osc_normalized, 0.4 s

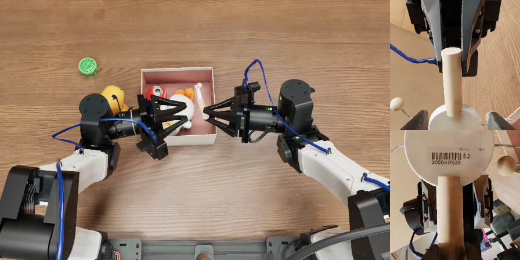R 292 -8 202, 12 99 -12, -45 -6 -89, 15. L 300 52 189, 22 -98 -3, -41 -6 -91, 39. Camera 29 33 895, 31 -1 -95, -1 -100 1

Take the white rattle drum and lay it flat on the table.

[0.000, -0.001, -0.003, 0.000, 0.000, 0.000, 0.82, 0.022, -0.106, -0.003, -0.021, 0.003, -0.025, 0.17]
